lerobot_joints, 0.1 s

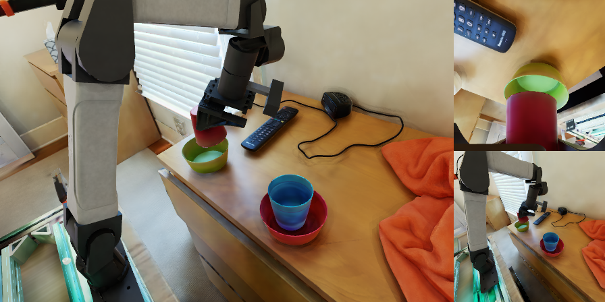R joints 10 117 97 -81 -22 55, 305 155 135, -22 35 -91, -74 -67 -7, 60. Camera 100 -357 453, 34 71 -61, 83 -54 -17
{"j1.pos": 10.4, "j2.pos": 116.8, "j3.pos": 97.3, "j4.pos": -80.5, "j5.pos": -22.3, "j6.pos": 55.2, "grip.pos": 82}

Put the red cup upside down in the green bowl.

{"j1.pos": 11.2, "j2.pos": 119.7, "j3.pos": 97.2, "j4.pos": -82.4, "j5.pos": -25.2, "j6.pos": 58.2, "grip.pos": 26}
